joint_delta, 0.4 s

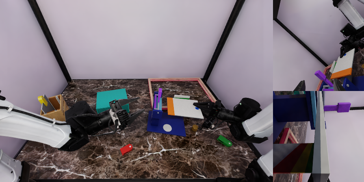R joints -5 100 16 82 -70 -89, 305 -286 151, 49 87 -1, 4 -1 100, 5. L joints -60 95 35 74 11 46, 201 -4 268, 32 -92 23, -58 -38 -72, 41. Camera -89 1 581, 76 1 -65, 0 -100 -1

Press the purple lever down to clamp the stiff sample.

R542518505528544492495 L417531593389213354500
